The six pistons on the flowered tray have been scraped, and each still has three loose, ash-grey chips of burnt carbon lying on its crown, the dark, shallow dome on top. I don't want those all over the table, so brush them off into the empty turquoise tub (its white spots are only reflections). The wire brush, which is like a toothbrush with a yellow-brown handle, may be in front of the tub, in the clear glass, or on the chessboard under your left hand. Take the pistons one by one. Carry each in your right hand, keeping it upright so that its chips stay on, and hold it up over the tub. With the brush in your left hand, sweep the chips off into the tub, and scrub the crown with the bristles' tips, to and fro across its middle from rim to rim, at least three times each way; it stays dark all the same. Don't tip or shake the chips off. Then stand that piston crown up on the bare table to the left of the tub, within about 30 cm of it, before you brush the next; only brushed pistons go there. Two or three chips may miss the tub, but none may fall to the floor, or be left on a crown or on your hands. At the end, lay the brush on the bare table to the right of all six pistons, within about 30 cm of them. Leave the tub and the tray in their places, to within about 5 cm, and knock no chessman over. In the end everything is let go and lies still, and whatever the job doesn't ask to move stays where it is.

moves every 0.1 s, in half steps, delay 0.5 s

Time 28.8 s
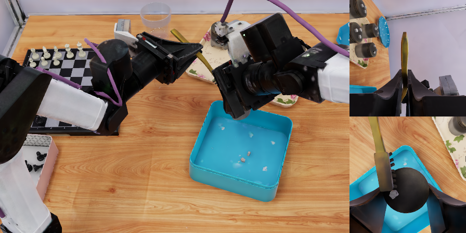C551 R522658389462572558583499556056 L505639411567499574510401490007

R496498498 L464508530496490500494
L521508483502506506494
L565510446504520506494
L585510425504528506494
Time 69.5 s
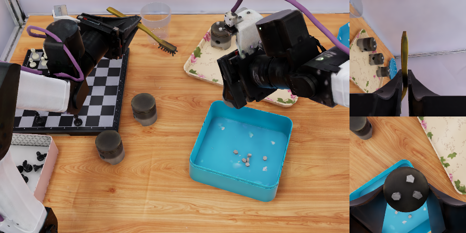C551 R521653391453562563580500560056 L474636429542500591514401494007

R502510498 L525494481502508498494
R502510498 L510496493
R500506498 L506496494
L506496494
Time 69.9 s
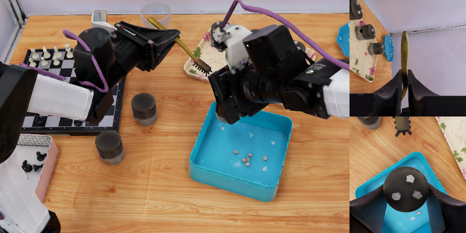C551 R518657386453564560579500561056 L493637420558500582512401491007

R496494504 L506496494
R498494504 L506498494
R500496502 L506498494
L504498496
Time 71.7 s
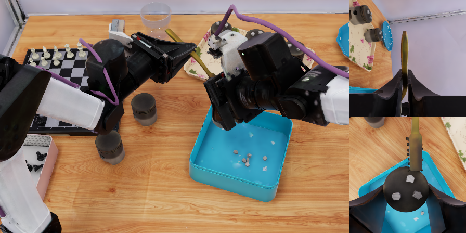C551 R516658384452564560578499563056 L500641414564499577511401490007

L550508459500516500494
L570506440500522500494
L574506436500524500494
R496496504 L523506479500508502494
R496496504 L475504525500492502494
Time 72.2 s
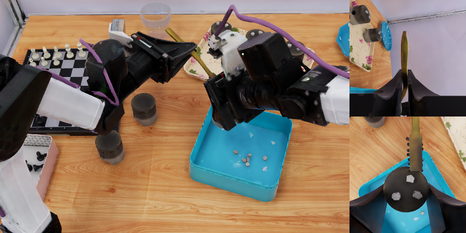C551 R516658384452564560578499563056 L501640414564499577511401489007

R505498510502504502490 L437500556496480498494
R513500515500506502490 L420498569492474494494
R527498526502510502490 L441502551496482498494
R538498534502514502490 L468504528502490502494
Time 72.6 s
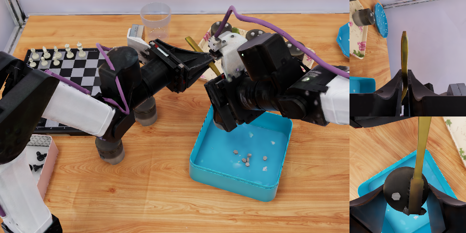C551 R516658383453565560578499563056 L511641405573498569509401488007

R527498526502510502490 L510504493502502504494
R511498513 L538504472502510504494
R498498502 L559504451502518504494
R492498498 L570502440502522502494
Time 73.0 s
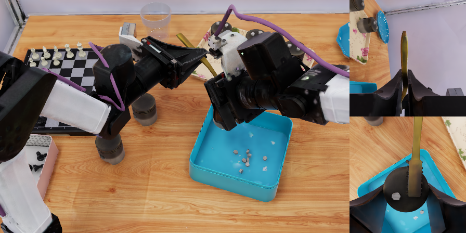C551 R517658384454565560579499562056 L505641410568498574509401489007

R483498489502494502490 L521504481502506502494
R471498480502490502490 L475502525502492502494
R473498480502490502490 L435502558496478498494
R481498487502494502490 L416500573492472496494
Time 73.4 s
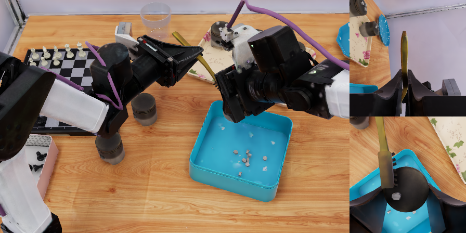C551 R522658388457565563582499557056 L505641410568498573509401489007

R490498495 L466502530496488498494
R494498498 L521504485502506504494
R494498498 L563504446502520504494
R494498498 L582504427502526504494
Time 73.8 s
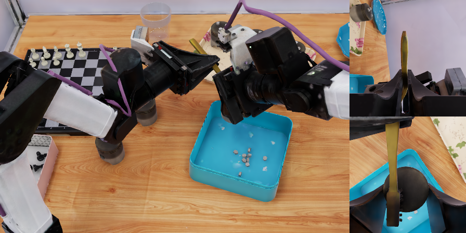C551 R520658387456565562581499558056 L510641405572498569508401488007

R494498498 L530504474502510504494
R494498500 L474504527502490504494
L430504564502476504494
L411504579500470502494
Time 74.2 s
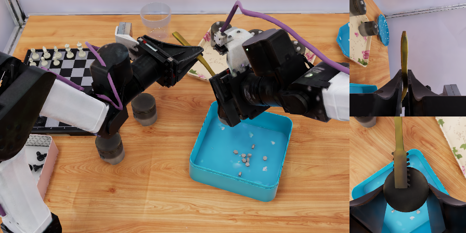C551 R519658386455565561580499559056 L506641409569498573508401489007

L437504556500478502494
L464506532500488504494
L485506515500494504494
L489506509
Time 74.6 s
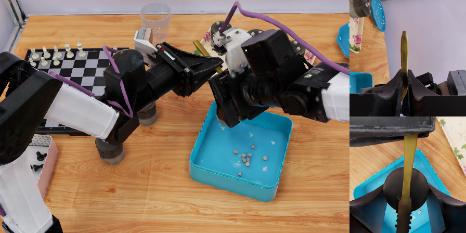C551 R518658386455565561580499560056 L512641404574498568508401488007

L491506510
L491506510
L494506508
L494506508
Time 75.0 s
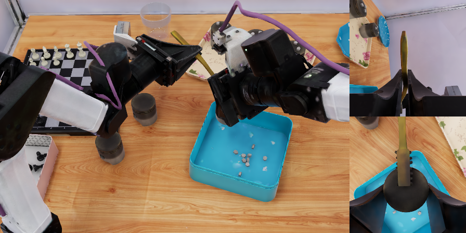C551 R518658386454564562580499560056 L503640411567497574509401489007

L494506506
L496506506
L496504504
L498504504
L498504502
L500504502
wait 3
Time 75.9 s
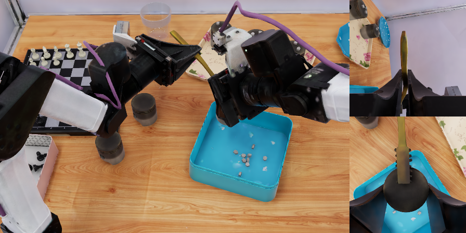C551 R518658386455564562580499560056 L503641412566498575510401488007

L523500483500506500494
L546500465500514500494
L570500440500522500494
L591500419500530500494
R498494502 L549500455498518500494
R496494502 L494500504498502500494
R498494502 L441494549496484494494
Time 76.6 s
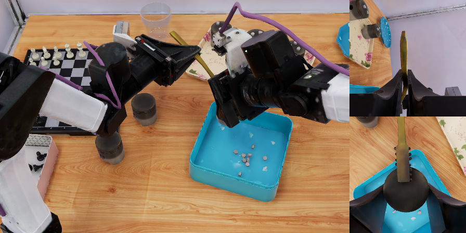C551 R518658386455564562580499560056 L503641412566498575511401488007

R498494500 L416492569493476490494
R498496500 L466496528498490496494
R498496500 L527498478504508502494
L578494432506526500494
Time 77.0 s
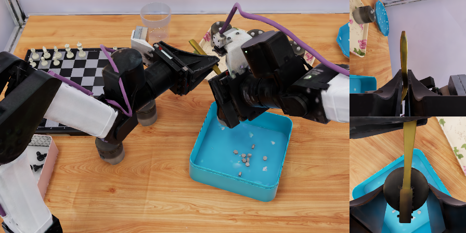C551 R518659386455565562580499560056 L512642404573499569511401488007

L604492408506536500494
R496494502 L555494449504522498494
R496492502 L496496502502502498494
R498494502 L443494545496486494494
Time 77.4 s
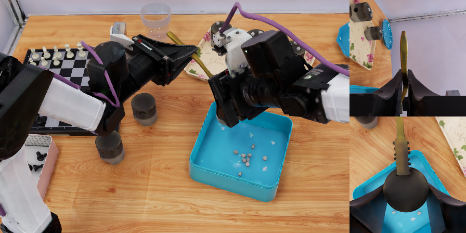C551 R518658386455564562580499560056 L501642413564500577511401491007

R498494502 L418492567493478490494
R500496500 L466496528498490496494
L527498478504510502494
L580494431506526500494
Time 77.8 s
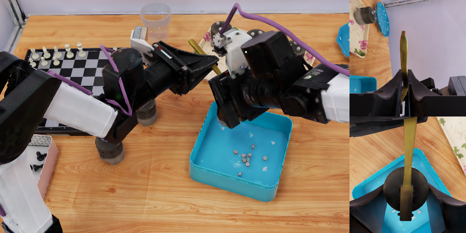C551 R518659386455565561580499560056 L511642405572499569511401488007

L606492406506536500494
R498494502 L555494449504522498494
R498494504 L494496502502502498494
R500494502 L441492547498486494494
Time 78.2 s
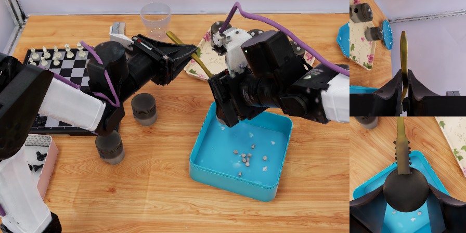C551 R518658386455564562580499560056 L501642414564500577511401491007

R500496502 L416492569493476490494
L377474589498464496494
L350454597504458502494
R448498497500484498490 L326436596506452500494
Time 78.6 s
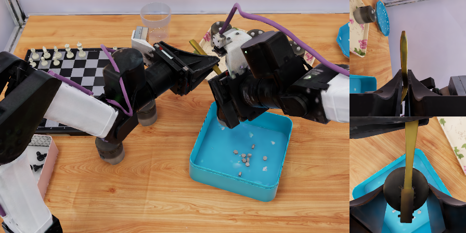C551 R518659385455565561580499560056 L512642405572500569511401488007

R398504494498468498490 L318414590512452497494
R350510491496454496490 L317420574514452493494
R333530486494446492490 L314440561512454493494
R337540482493444490490 L376456537510470493494
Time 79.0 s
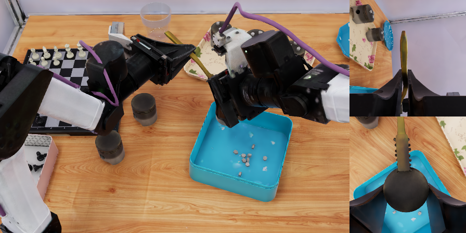C551 R518658386454564562580499560056 L496643416561503579512401494007

R341540481493442490490 L441456517510486493494
R361564480495446490490 L500452502514500493494
R383594477493452488490 L520448499514506493494
R436642472491466483490 L520444499517506491494
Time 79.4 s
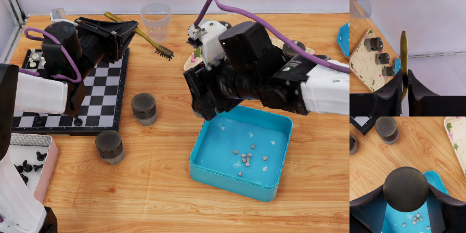C551 R502653387444560558572500570056 L465638431536504593518402498007

R471666478493478486490 L520444499517506491494
R495642484495486488490 L518448497517506491494
R505620484496490492490 L512454497514504493494
R507598484496492492490 L506466496510502495494
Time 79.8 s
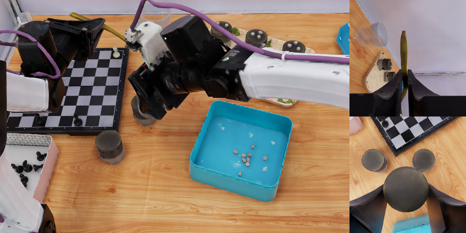C551 R476655387431558543552500585056 L450640435523507597518402502007

R507588484496494492490 L504478498506502496494
R511580483495494490490 L502492498
R515574481493494488490 L502504500
R517570477491494485490 L502508500
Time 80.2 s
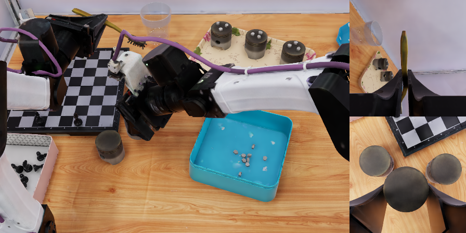C551 R469671386430561535544499590056 L452636435524503597517401499007

R519566475491494485490 L500508500
R519568475491494485490 L500510500
R521568475489494485490 L500510500
R519564477489494485490 L500508502
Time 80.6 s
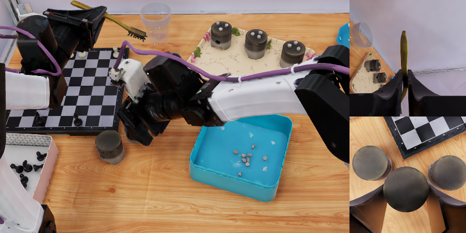C551 R468675387428559536544499590056 L452632435525498597514401494007

R513546481493496490490 L500508502
R509520488496498494490 L500508502
R506506492 L500508502
R506506492 L500508502
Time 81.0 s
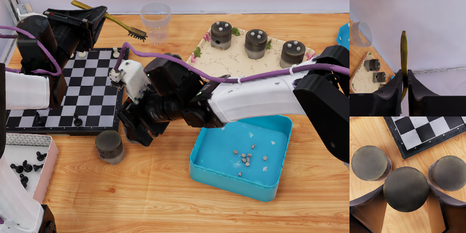C551 R468676387428559536544498590056 L452632435525498597514401494007

R506506492 L500508500
R506506492 L498508502
R506506492 L500508500
R506506492 L500508500
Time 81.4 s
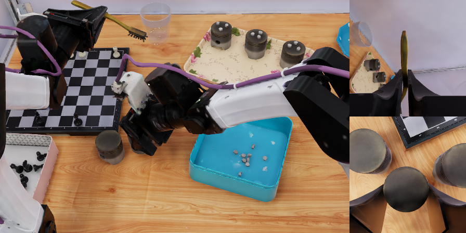C551 R470682385430563533542499591056 L452632435525498597514401494007

R506506492 L500508500
R506506492 L500508500
R506506494 L500508500
R506506494 L500508500
R506506496 L500506500
R506506496 L500506500
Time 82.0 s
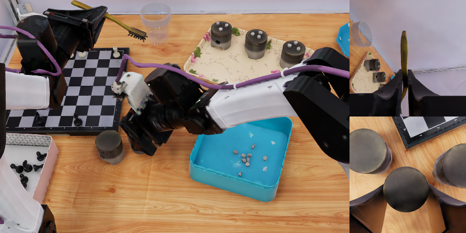C551 R470682385429563533542499591056 L452632435525498597514401494007

R506506498 L500504500
R506506498
R506506500
R506506500
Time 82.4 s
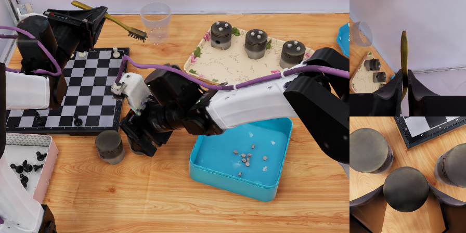C551 R469682385429563533542499591056 L452632435525498597514401494007

R506506500
R506506500
R506506500
R504506500
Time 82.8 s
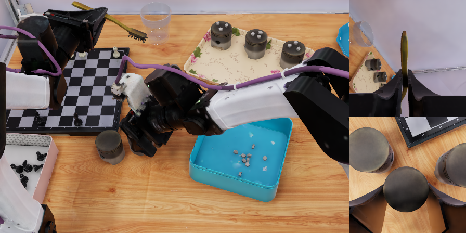C551 R470682384430563533541499591056 L452633435525499597515401495007

R504506500
R504506500
R504504500
R504506500
R504504500
R504504500
R504504500
R502504500
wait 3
R502502500498500500517
R502502500498500500517
R500502502500500500515
R479476515507500510500
R471466522511500515500
R471466522511500515500
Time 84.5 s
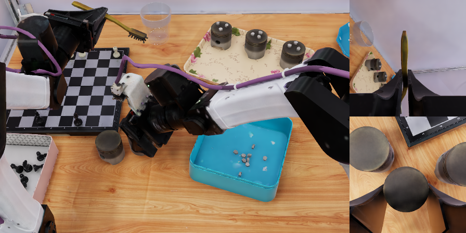C551 R470683384430564532541499591056 L453633435525499597515401495007

R471466522511500515500
R471418520511500515500
R475370519509500513500
R486332527507502510500
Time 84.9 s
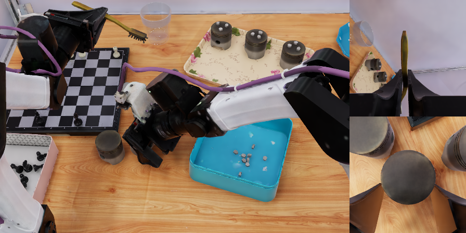C551 R474687381435570529541501591072 L453633435525499597515401495007

R506310528506504506500
R542346563508528506500
R579402597510550505500
R607464626508568502500
R618494647508578500500
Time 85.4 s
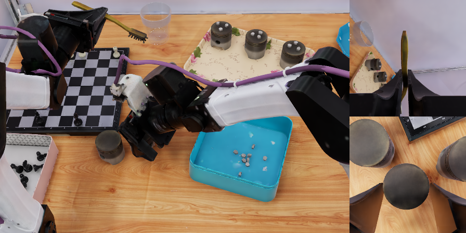C551 R470680384432567531541500591072 L453633435525499597515401495007

R615498655510582505505
R607496658514582507505
R599498664516582509505
R596490668520582509500
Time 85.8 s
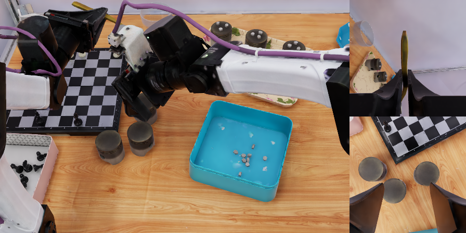C551 R473658394432560543552498586072 L453633435525499597515401495007

R596478670523584511500
R600474668523584511500
R605474666523586511500
R609480663521586511500
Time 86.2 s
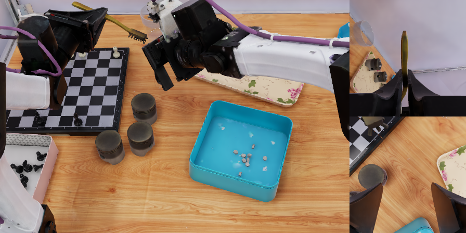C551 R490659417454559566580495560076 L453633435525499597515401495007

R606504636518578507505
R600528612512572505505
R575566560502550500500
R547588525498532498500
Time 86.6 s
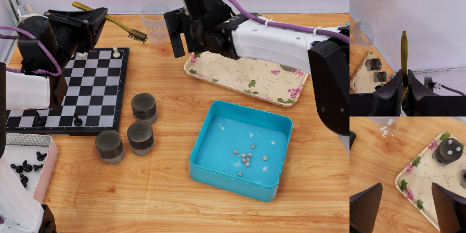C551 R503660443481551584596494526077 L453633435525499597515401495007

R530570496494518496500
R516538493498512498500
R510514497502508500500
R508508498504508500500
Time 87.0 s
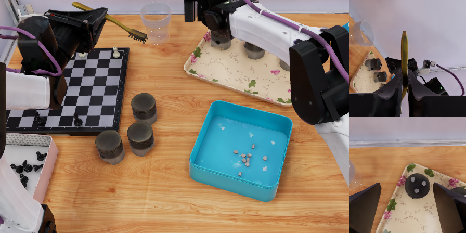C551 R516659467509540591600500490082 L453633435525499597515401495007

R508510496502506498500
R508510496502506498500
R506506496
hold
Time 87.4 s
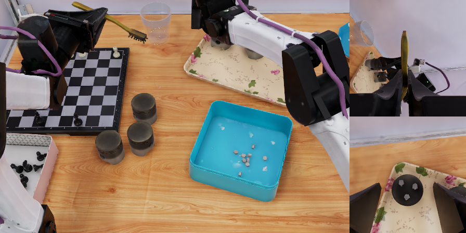C551 R520668468517542589598498482082 L453633435525499597515401495007

R500494500
R498494500
R496496498
R496496498
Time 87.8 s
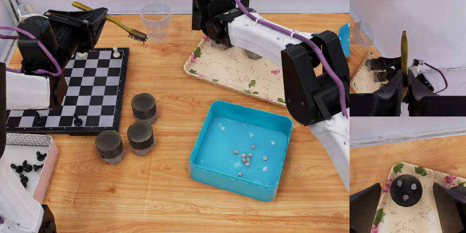C551 R521670468519542589598498481082 L453633435525499597515401495007

R498496498
R496496498
R498496500
R498494500
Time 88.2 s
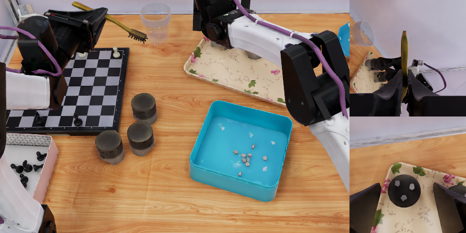C551 R522670468520541589598498479082 L453633435525499597515401495007

R498494500
R498494500
R496522502
R494550504
R494568504500500500489
R496584504498500500489
R498576502496500500492
R502564502
R502544500
R500532502
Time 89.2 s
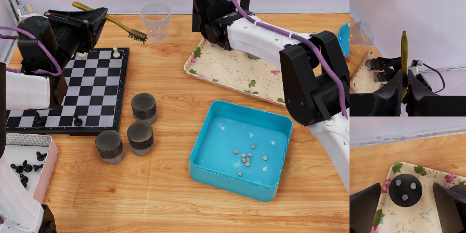C551 R521671468520540590598498479081 L453633435525499597515401495007

R502530502
R502532500
R502532500
R502528500
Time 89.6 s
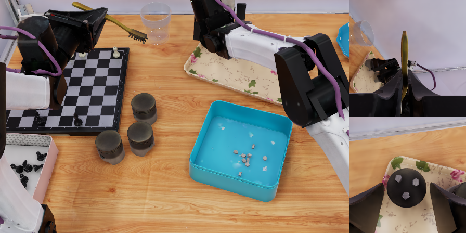C551 R521677468519540589598498479072 L453633435525499597515401495007

R502518500
R502504500
R500492502
R500490502
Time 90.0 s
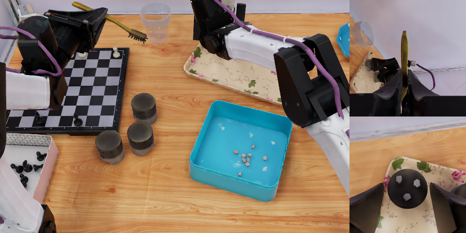C551 R520678469519540590598499479072 L453633435525499597515401495007

R500492502
R500492502
R500492502
R500492502
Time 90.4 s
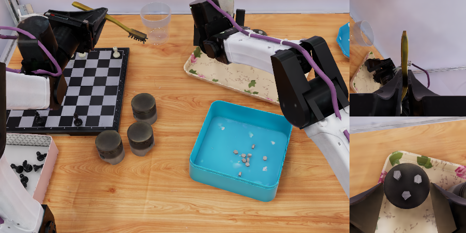C551 R521682468520542589598497479072 L453633435525499597515401495007

R500492502
R500492502
R498492500
R498492500502500500489
R498492500502500500489
R500492502502500500485
R502490502502500500492
R500492502502500500482
R500492500502500500485
R500492500502500500485
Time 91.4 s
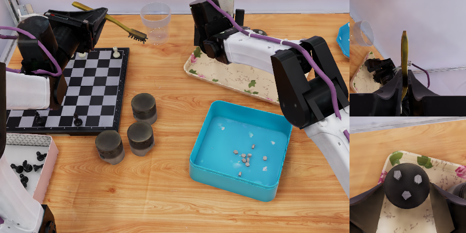C551 R521682468520542589598498479065 L453633435525499597515401495007

R500492502502500500485
R500492502
R500482500
R500472500
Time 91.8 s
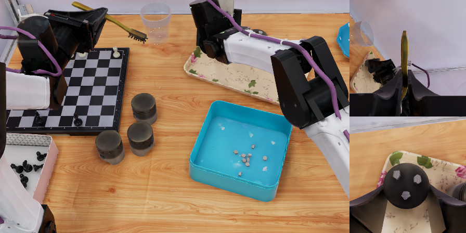C551 R521682468520542589598498479056 L453633435525499597515401495007

R500446500
R500420500
R501386490506496500490
R499354482510494501490
R494332460514486501490
R493334440514480501490
R489368411510470501490
R478398399508464500490
R473436382506456500490
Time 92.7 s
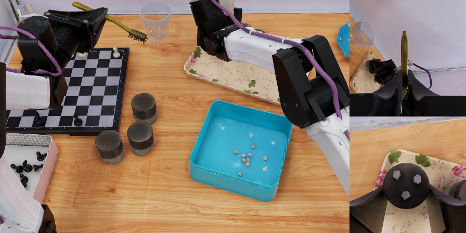C551 R521679467520543588598496480056 L453633435525499597515401495007

R469454376508452502490
R468464366508448504490
R466462364510446507490
R464456364512444509490 L510500499500502500494
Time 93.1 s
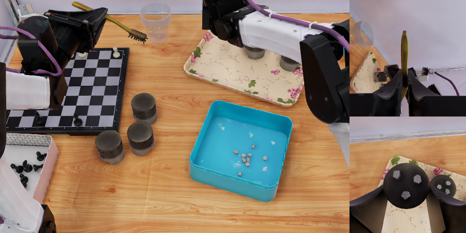C551 R523659457513541590599497487056 L453633435525499597515401495007

R462454364512442509490 L520500495500506500494
R464460366510444507490 L549502489500512500494
R464470370508446504490 L573504482500518500494
R467488380506450502490 L600508470500526500494
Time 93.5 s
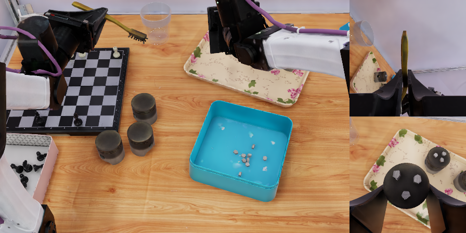C551 R523657434494544589600496508056 L453633435525499597515401495007

R468504388502452502490 L614510463502530500494
R473516406500458500490 L621510453502532500494
R475522420500464500490 L623510447502532500494
R477518443502472500490 L616508443502532500494
